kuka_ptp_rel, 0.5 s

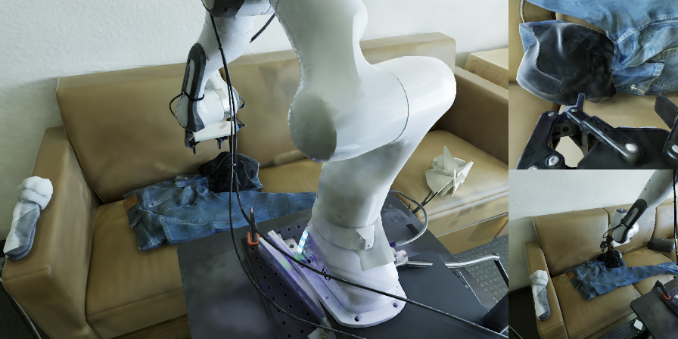R joints 12 57 1 -104 -6 171 15, 627 144 215, 16 3 -99, -2 100 2, 89. Camera -319 281 918, 72 -24 -65, -32 -95 0

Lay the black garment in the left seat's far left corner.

PTP_REL {A1 -2.98, A2 -0.25, A3 -2.10, A4 -3.04, A5 7.44, A6 2.98, A7 -10.32}
GRIP(88.4)
